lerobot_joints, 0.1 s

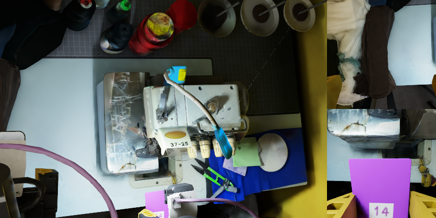R joints 28 48 43 -58 10 21, 192 -91 142, 48 5 -88, 8 -100 -1, 47. L joints 13 77 97 -82 6 10, 278 205 301, 46 0 -89, 2 -100 1, 93. Camera 306 215 951, 10 -36 -93, -2 -93 36
{"right_j1.pos": 27.7, "right_j2.pos": 48.2, "right_j3.pos": 43.1, "right_j4.pos": -57.7, "right_j5.pos": 10.4, "right_j6.pos": 20.9, "right_grip.pos": 50, "left_j1.pos": 13.0, "left_j2.pos": 77.3, "left_j3.pos": 96.5, "left_j4.pos": -82.3, "left_j5.pos": 6.2, "left_j6.pos": 10.3, "left_grip.pos": 100}

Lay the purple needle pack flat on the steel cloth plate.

{"right_j1.pos": 37.0, "right_j2.pos": 58.6, "right_j3.pos": 46.1, "right_j4.pos": -52.5, "right_j5.pos": 16.5, "right_j6.pos": 31.3, "right_grip.pos": 45, "left_j1.pos": 13.0, "left_j2.pos": 77.3, "left_j3.pos": 96.5, "left_j4.pos": -82.3, "left_j5.pos": 6.2, "left_j6.pos": 10.3, "left_grip.pos": 100}
